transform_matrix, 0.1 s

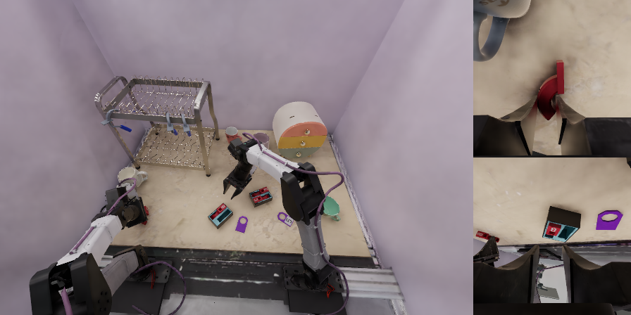R 285 5 93, -16 29 -94, -52 -84 -17, 33. L 191 380 19, 47 19 -86, 44 -90 4, 25. Camera -91 -47 801, 63 4 -78, 4 -100 -1
right matrix: 0.840 -0.520 -0.156 0.285 -0.464 -0.837 0.290 0.005 -0.281 -0.171 -0.944 0.093; gripper: 0.033
left matrix: 0.770 0.436 0.467 0.191 0.393 -0.899 0.191 0.380 0.503 0.036 -0.863 0.019; gripper: 0.025

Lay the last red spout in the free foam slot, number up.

right matrix: 0.947 -0.310 -0.090 0.290 -0.251 -0.883 0.397 0.003 -0.203 -0.353 -0.913 0.114; gripper: 0.049
left matrix: 0.765 0.433 0.477 0.194 0.391 -0.900 0.191 0.378 0.512 0.041 -0.858 0.052; gripper: 0.012
